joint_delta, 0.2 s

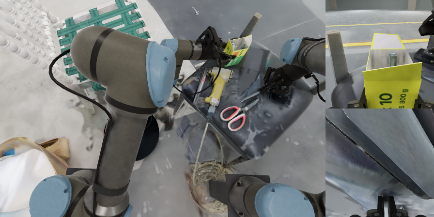R joints -102 -114 -113 -67 118 46, 427 -404 18, -26 51 -82, -89 -45 0, 8. L joints -110 -143 -96 26 41 27, 580 -263 76, 24 -91 -34, -97 -26 0, 54. Camera 76 3 759, 33 3 -95, 4 -100 -2

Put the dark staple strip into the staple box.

R505509515468494481492 L500500500500500500460
